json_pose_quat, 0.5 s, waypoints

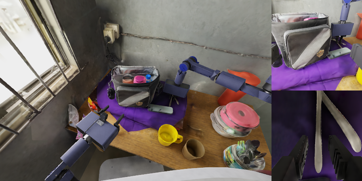R 527 -337 87, 0 0 -100, -49 -87 0, 23. L 337 53 289, 77 -63 -13, -63 -77 0, 82. Base. Head -8 50. Camera 47 -10 769, 65 -8 -76, -12 -99 1
{"right": {"position": [0.527, -0.337, 0.087], "rotation": [0.002, 0.968, -0.253, 0.003], "gripper": 0.023}, "left": {"position": [0.337, 0.053, 0.289], "rotation": [0.220, 0.707, -0.254, 0.622], "gripper": 0.082}, "base": [0.000, 0.000, 0.000], "head": [-0.140, 0.872]}

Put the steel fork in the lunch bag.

{"right": {"position": [0.527, -0.337, 0.073], "rotation": [0.002, 0.969, -0.248, 0.002], "gripper": 0.022}, "left": {"rotation": [0.220, 0.708, -0.254, 0.621]}, "head": [-0.139, 0.871]}
